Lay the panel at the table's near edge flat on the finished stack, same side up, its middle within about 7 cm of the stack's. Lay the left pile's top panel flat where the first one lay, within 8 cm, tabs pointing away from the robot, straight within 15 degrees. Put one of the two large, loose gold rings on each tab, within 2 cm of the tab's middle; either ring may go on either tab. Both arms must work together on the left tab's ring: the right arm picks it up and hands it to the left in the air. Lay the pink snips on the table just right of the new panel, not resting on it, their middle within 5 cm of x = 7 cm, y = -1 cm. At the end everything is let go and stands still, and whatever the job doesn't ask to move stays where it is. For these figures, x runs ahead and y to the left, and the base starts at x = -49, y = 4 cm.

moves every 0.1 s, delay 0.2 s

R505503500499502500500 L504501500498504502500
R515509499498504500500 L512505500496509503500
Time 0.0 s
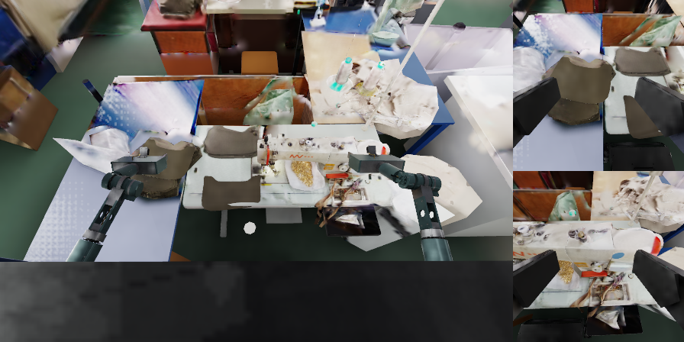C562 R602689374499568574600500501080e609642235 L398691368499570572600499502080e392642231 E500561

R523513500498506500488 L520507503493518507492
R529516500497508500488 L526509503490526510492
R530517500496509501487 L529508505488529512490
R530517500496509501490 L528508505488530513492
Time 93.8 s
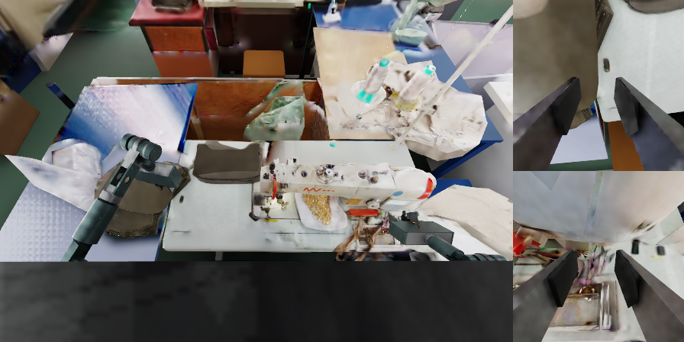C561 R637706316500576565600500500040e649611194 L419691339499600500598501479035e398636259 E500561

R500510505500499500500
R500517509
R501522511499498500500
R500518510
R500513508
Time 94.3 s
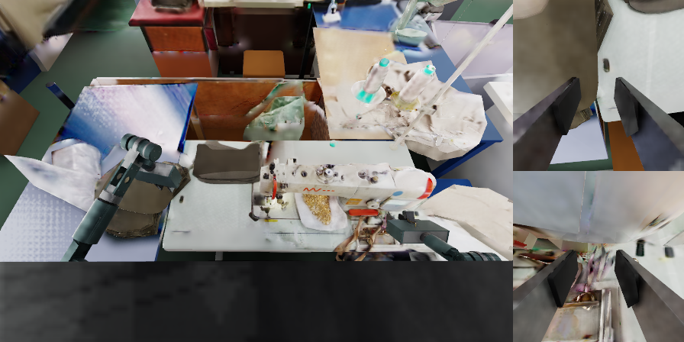C561 R637711319499576565600501501040e650613197 L419691339499600500598501479035e398636259 E500561

R499509505
R500507504
R500504502500500500461
R500501501500500500461
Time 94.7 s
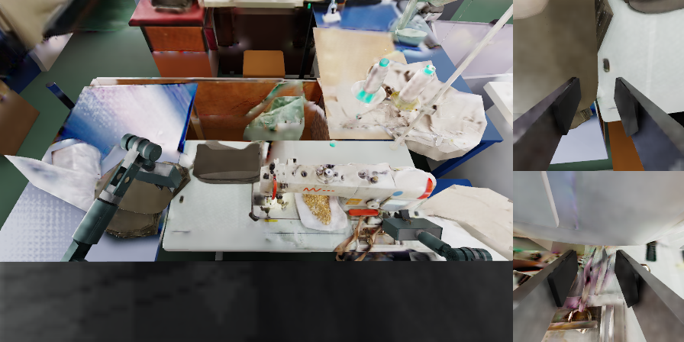C561 R637716322498577564600500502040e651615202 L419691339499600500598501479035e398636259 E500561

R500500500500500500482
hold
hold
hold
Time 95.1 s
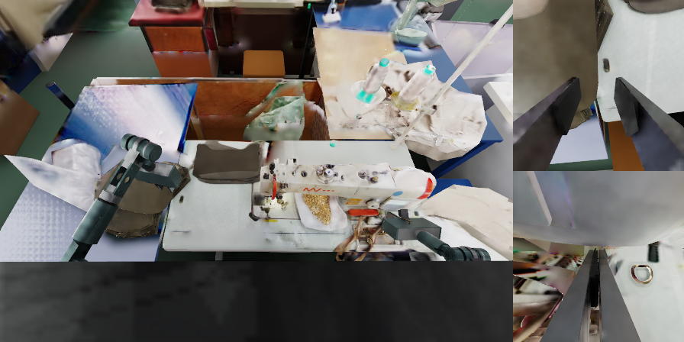C561 R637716322498577564600500502000e651615203 L419691339499600500598501479035e398636259 E500561

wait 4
R500501500500500500539
R500500500500500500539
R500500500500500500522
hold
hold
hold
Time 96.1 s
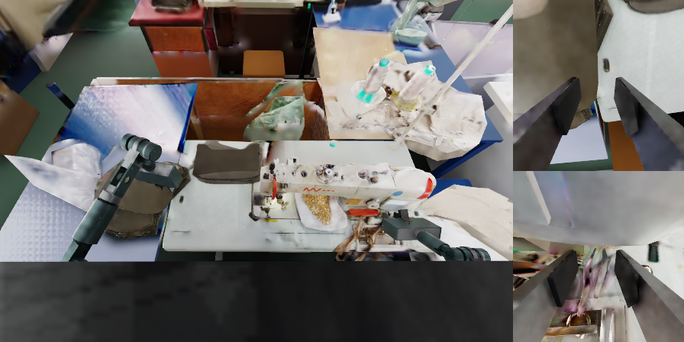C561 R637716322499577564600500502040e651615202 L419691339499600500598501479035e398636259 E500561

R500496497
R500490495
R500481491
R500474487
R500479489
R501486492501500499500
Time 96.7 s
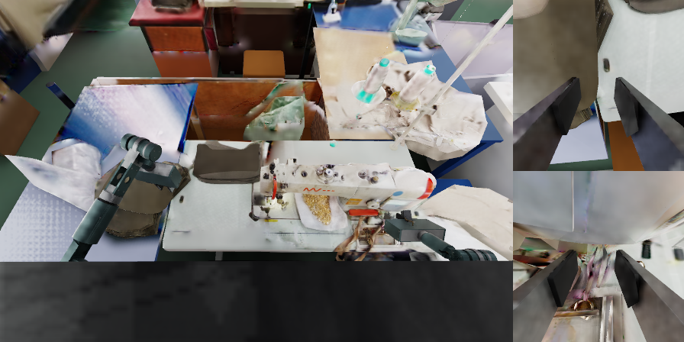C561 R637711319498577564600501502040e651613199 L419691339499600500598501479035e398636259 E500561

R501494496
hold
hold
hold
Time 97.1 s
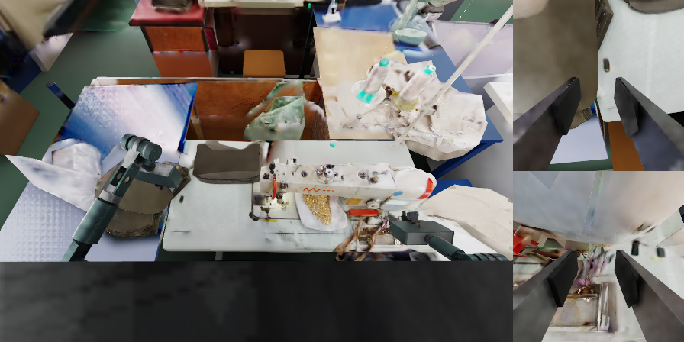C561 R637706316499576565600500502040e651610195 L419691339499600500598501479035e398636259 E500561

R500505503
R500510505
R499516509500500501500
R499521511
R500518510
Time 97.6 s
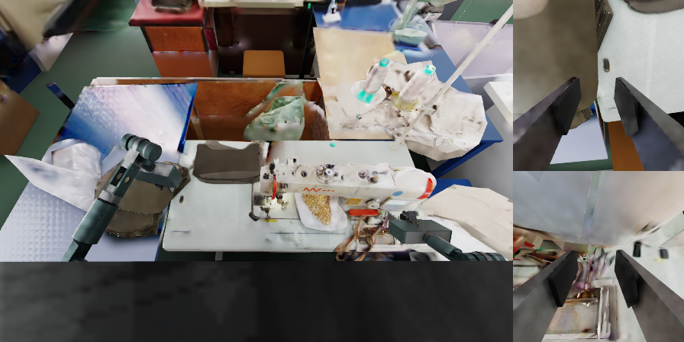C561 R637709318499576565600500502040e651612197 L419691339499600500598501479035e398636259 E500561

R500513507
R500509505
R500507504
R500504502499500500461
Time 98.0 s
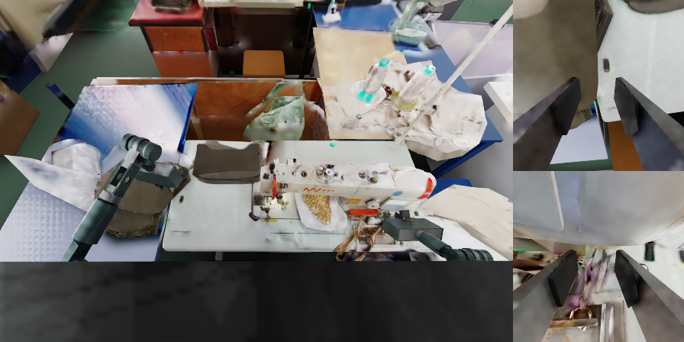C561 R637715322498576565600501502040e651614202 L419691339499600500598501479035e398636259 E500561

R499501500499500500461
R500500500500500500482
hold
hold
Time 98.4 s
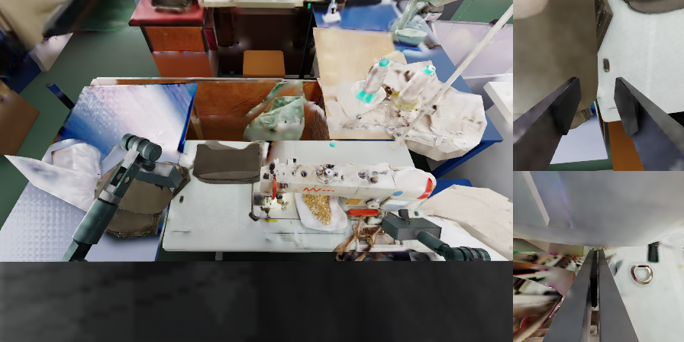C561 R637716322499576564600501502000e651615203 L419691339499600500598501479035e398636259 E500561

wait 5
R500500500500500500539
R500500500500500500539
R500500500500500500522
hold
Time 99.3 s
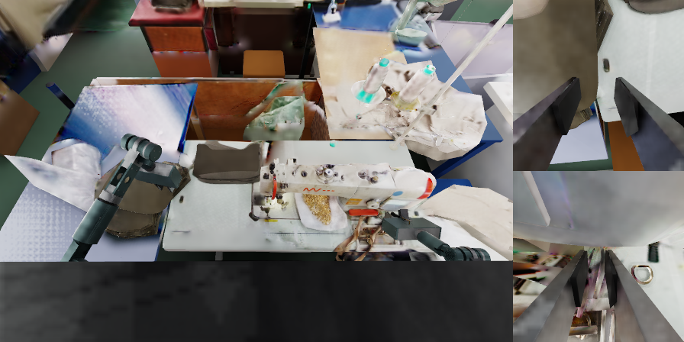C561 R637716322499576564600501502040e651615203 L419691339499600500598501479035e398636259 E500561

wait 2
R500495498
R500490496
R500482491
R500474487
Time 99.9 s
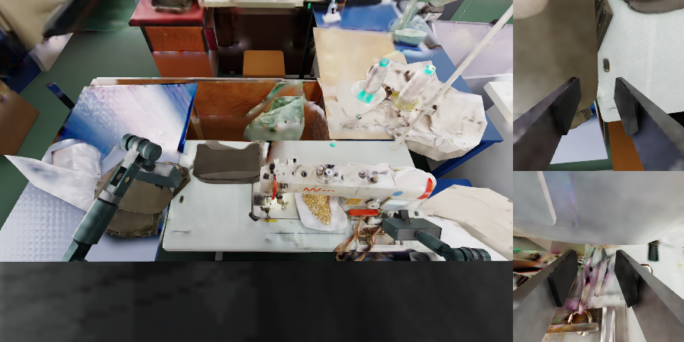C561 R637715321498577564600501502040e651614202 L419691339499600500598501479035e398636259 E500561

R501479489
R501486492
R500494496
hold
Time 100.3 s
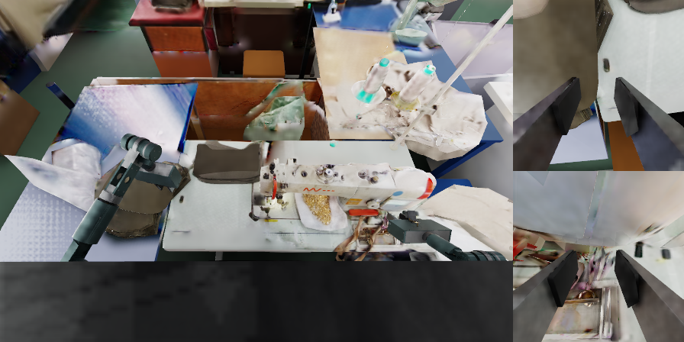C561 R637706317498577564600501502040e652610196 L419691339499600500598501479035e398636259 E500561

hold
hold
R500505502
R500510504501499500500
R500517507
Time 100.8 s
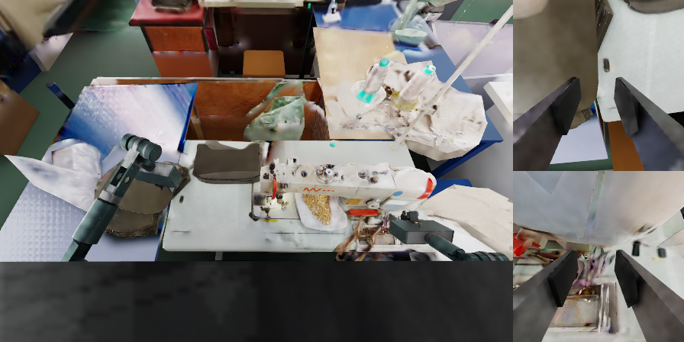C561 R637706317498576564600501502040e652610196 L419691339499600500598501479035e398636259 E500561

R500522509
R499518508
R499513507
R499509505
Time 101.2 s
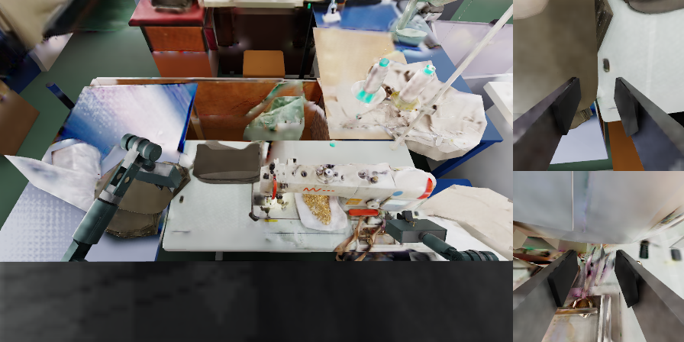C561 R637713320498576565600501503040e652613200 L419691339499600500598501479035e398636259 E500561

R500507504
R500504502500500500461
R500501500500500500461
R500500500500499500482
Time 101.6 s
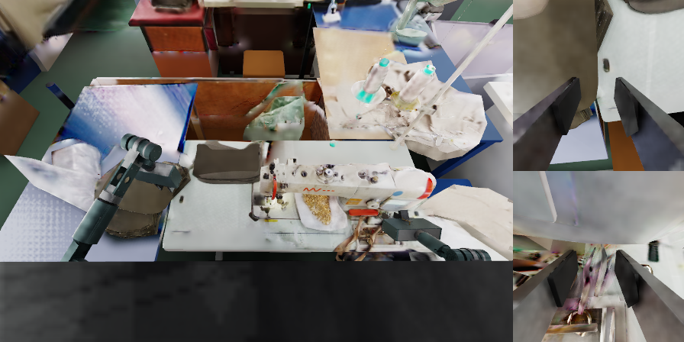C561 R637716322498576565600501503019e652614203 L419691339499600500598501479035e398636259 E500561

hold
hold
hold
hold
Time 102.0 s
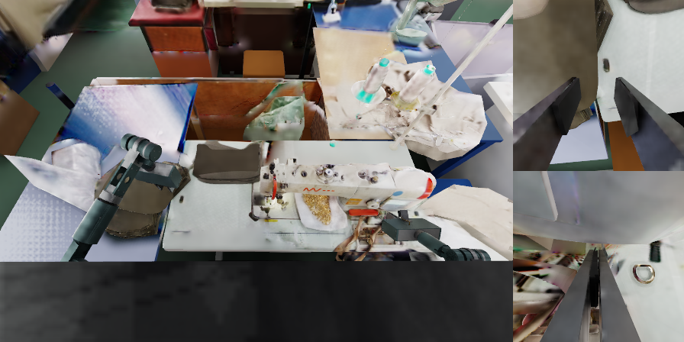C561 R637716322497576565600501503000e652614203 L419691339499600500598501479035e398636259 E500561

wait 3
R500500500500500500539
R500500500500500500539
R500500500500500500522
hold
hold
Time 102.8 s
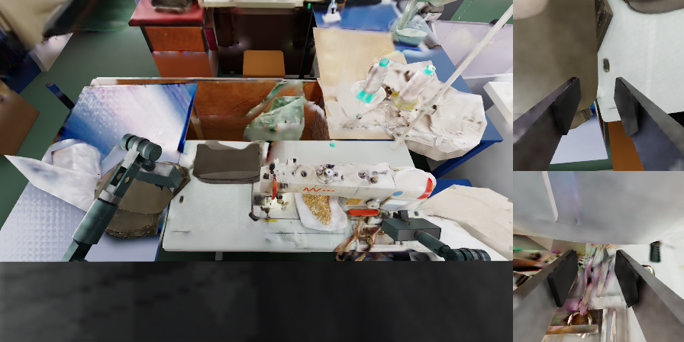C561 R637716322497576565600501503040e652614203 L419691339499600500598501479035e398636259 E500561

hold
R500495498
R500490495
R500481490
R500474487
R501479489
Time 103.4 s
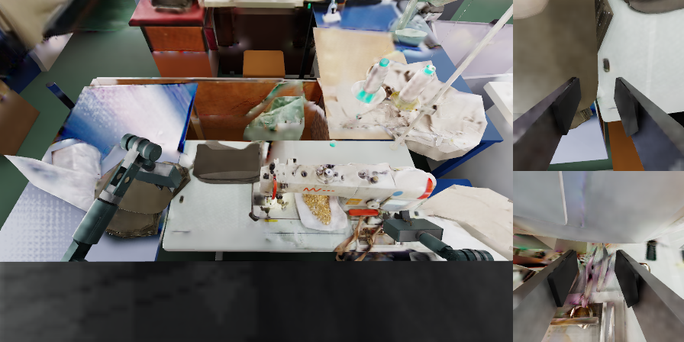C561 R637714320497576565600501503040e653613201 L419691339499600500598501479035e398636259 E500561

R501486492500501499500e496495487
R501494496e495500493
hold
hold
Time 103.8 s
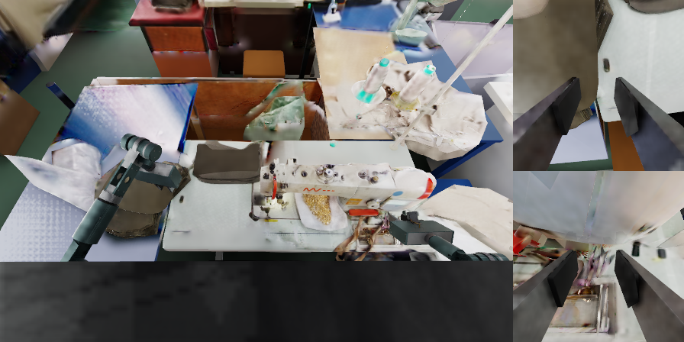C561 R636705316498576565600500503040e653609195 L419691339499600500598501479035e398636259 E500561

hold
R500505502499502500500
R501510504499504501500
R501516509500505501500
R501522510500504500500
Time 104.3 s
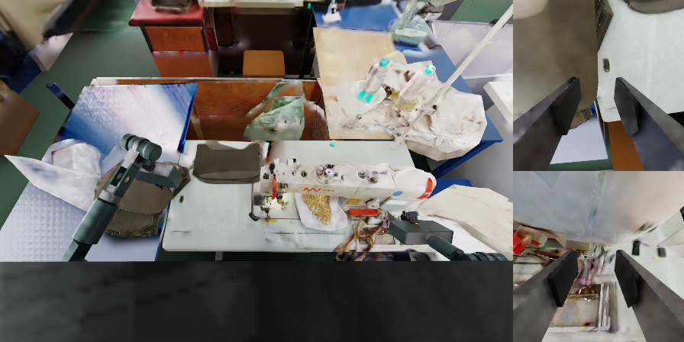C561 R637707317500577564600500500040e650612196 L419691339499600500598501479035e398636259 E500561

R500518509
R499513507
R500509505
R500507503
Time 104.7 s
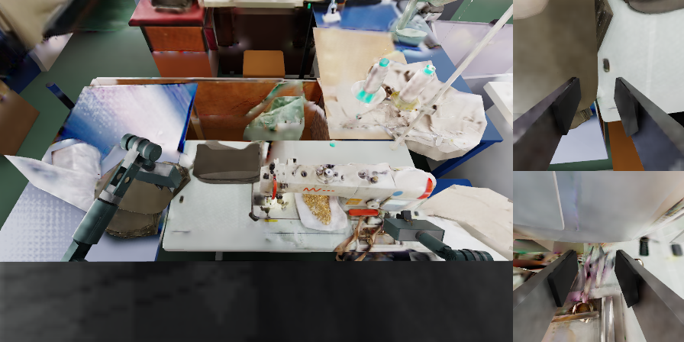C561 R638715321502577564600500496040e646617199 L419691339499600500598501479035e398636259 E500561

R500504501500500500461
R500501501500500500461
R500500500500500500482
hold
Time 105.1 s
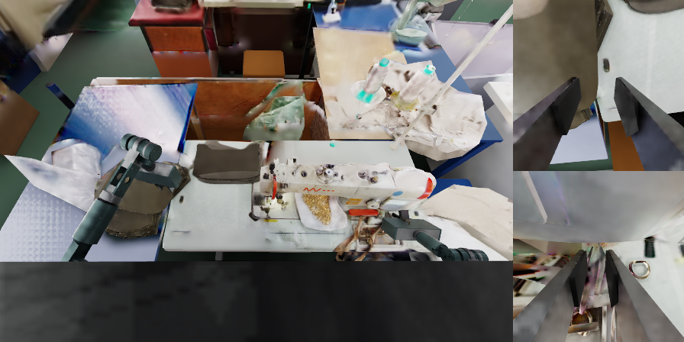C561 R638716322502576564600500496000e646618200 L419691339499600500598501479035e398636259 E500561

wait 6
R500501500500500500539
R500501500500500500539
R500500500500500500522
hold
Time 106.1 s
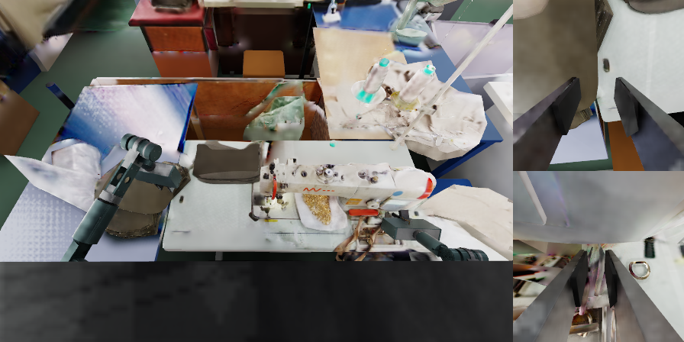C561 R638716321502576564600500496029e646618200 L419691339499600500598501479035e398636259 E500561

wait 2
R500495498
R499491495
R499482491
R500474488
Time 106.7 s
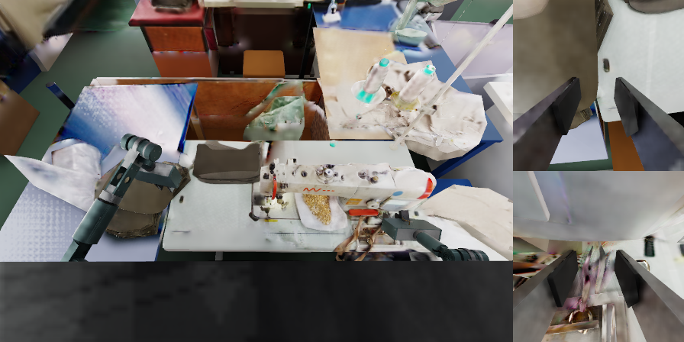C561 R637715320502577564600500496040e646617198 L419691339499600500598501479035e398636259 E500561

R500479489
R500486492
R500494496
hold
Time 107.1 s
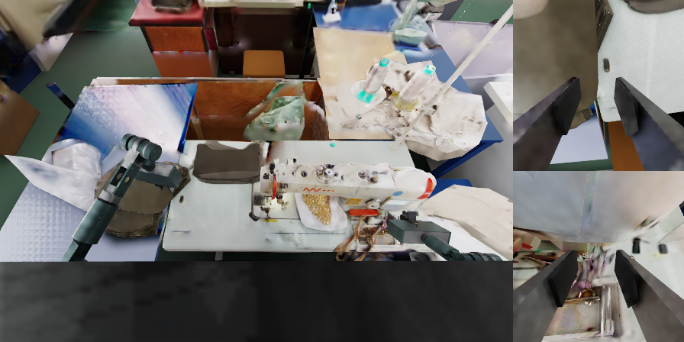C561 R637706316502577564600500496040e646613193 L419691339499600500598501479035e398636259 E500561

hold
hold
R500505503
R500510505
R500516509501501501500
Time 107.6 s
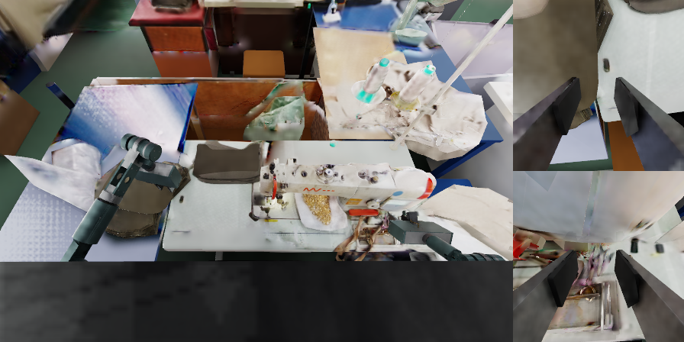C561 R637706317502576564600500496040e646613194 L419691339499600500598501479035e398636259 E500561

R500521511
R500518509
R500513507
R500509505
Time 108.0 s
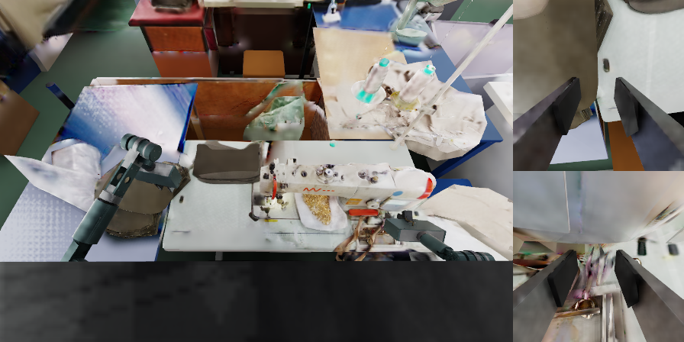C561 R637713320502576565600501495040e645616198 L419691339499600500598501479035e398636259 E500561

R500507503
R500504502500500500461
R500501501500499500461
R500500500500499500482
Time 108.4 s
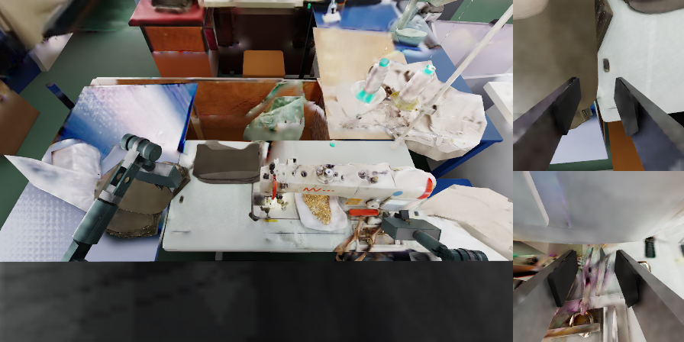C561 R637716322502576565600501495029e645618200 L419691339499600500598501479035e398636259 E500561

hold
hold
hold
hold
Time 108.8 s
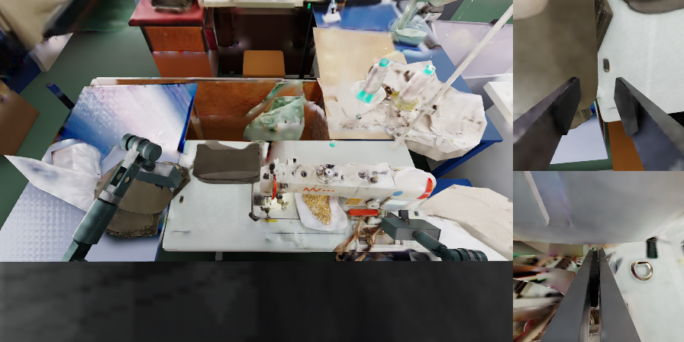C561 R637716322502576565600501496000e646618201 L419691339499600500598501479035e398636259 E500561

hold
hold
hold
R500500500500500500539
R500500500500500500539
R500500500500500500522
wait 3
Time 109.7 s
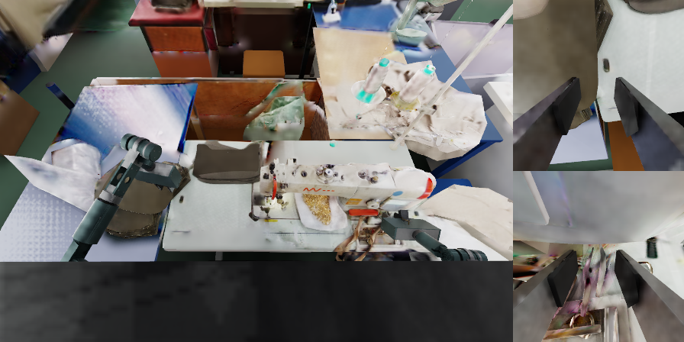C561 R637716322502576565600501496040e646617200 L419691339499600500598501479035e398636259 E500561

R499495498
R499491495
R500481491
R500473487499500499500
R500478489
R500486493
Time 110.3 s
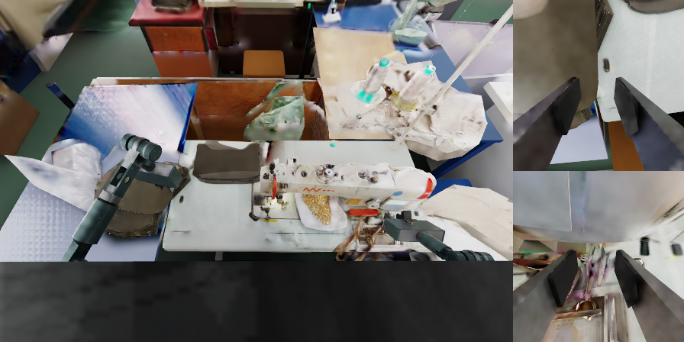C561 R637709318502577564600501496040e646615196 L419691339499600500598501479035e398636259 E500561

R500494496
hold
hold
hold
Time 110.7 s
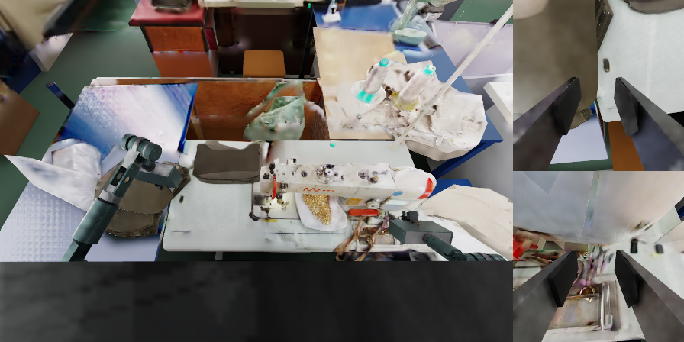C561 R637706316502577564600500496040e646613193 L419691339499600500598501479035e398636259 E500561

R499505503
R499510505
R499517509
R500523510
R500518509
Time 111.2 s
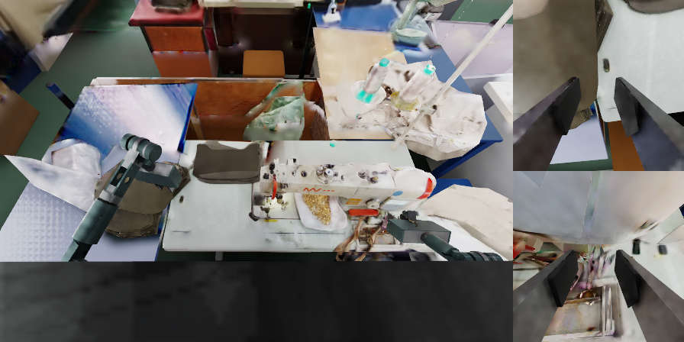C561 R637709318502577564600500496040e646615195 L419691339499600500598501479035e398636259 E500561

R500513507
R499509505
R499507504
R500504502501500500461
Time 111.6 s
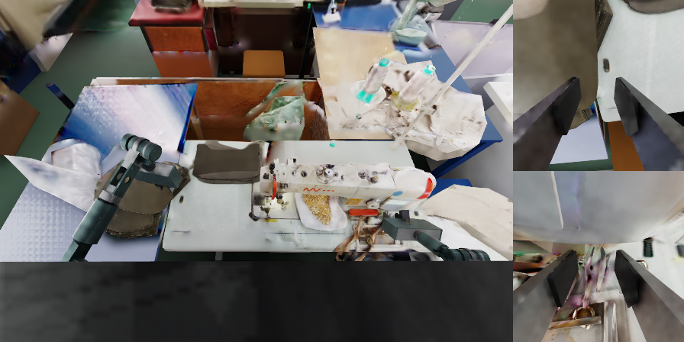C561 R637715321502577564600500496040e645618199 L419691339499600500598501479035e398636259 E500561

R500501501501500500461
R500501499500500500482
hold
hold
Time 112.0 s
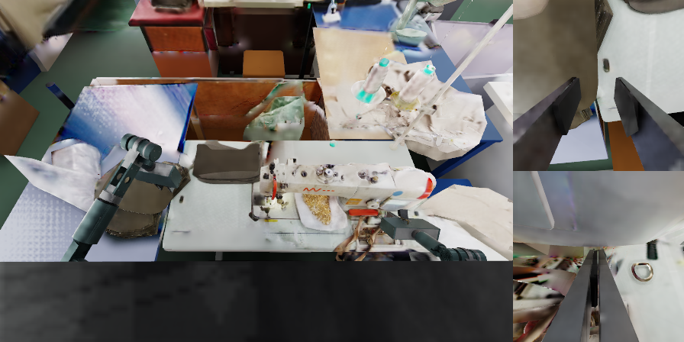C561 R637716322502576565600500496000e645618200 L419691339499600500598501479035e398636259 E500561

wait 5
R500500500500500500539
R500500500500500500539
R500500500500500500522
hold
hold
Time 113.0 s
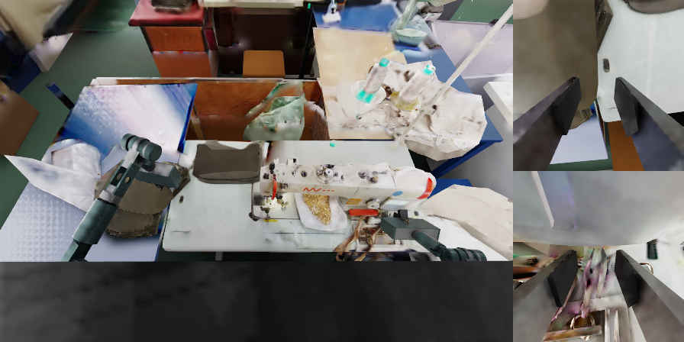C561 R637716322502576565600500496040e645618200 L419691339499600500598501479035e398636259 E500561

hold
R500495498
R500490496
R499481491
R499473487
R500478489
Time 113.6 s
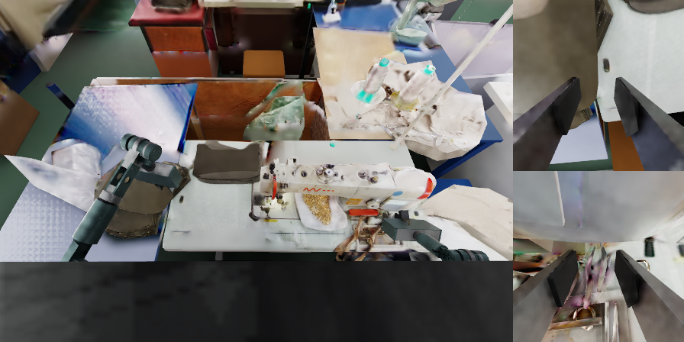C561 R636712320502576565600501496040e645616197 L419691339499600500598501479035e398636259 E500561

R501486493
R501494497
R500498499
hold
